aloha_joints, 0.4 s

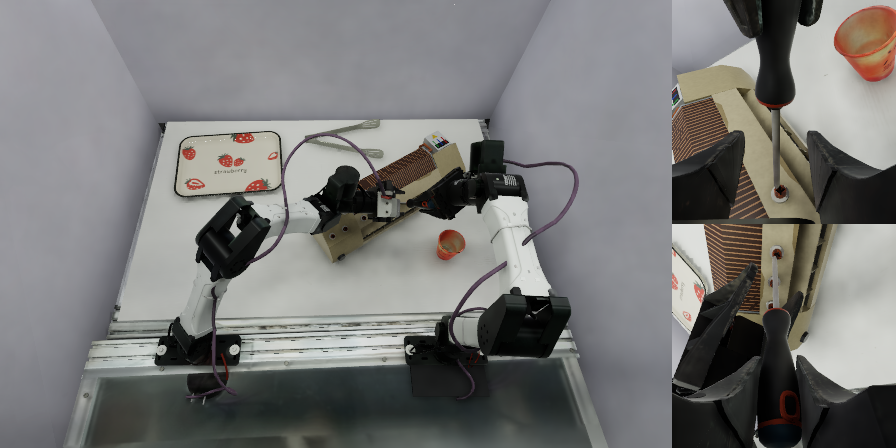R joints -3 74 72 -56 -20 52, 301 -237 219, 50 31 -81, -60 -55 -58, 26. L joints -48 124 82 30 36 39, 344 -200 151, 9 -98 -16, -86 0 -52, 45. Camera -189 -6 958, 50 -3 -86, -1 -100 3
[-0.844, 2.160, 1.436, 0.518, 0.626, 0.682, 0.52, -0.055, 1.288, 1.250, -0.977, -0.343, 0.910, 0.30]

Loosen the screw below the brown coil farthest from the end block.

[-0.848, 2.188, 1.461, 0.519, 0.617, 0.677, 0.51, -0.055, 1.288, 1.250, -0.977, -0.340, 0.910, 0.00]
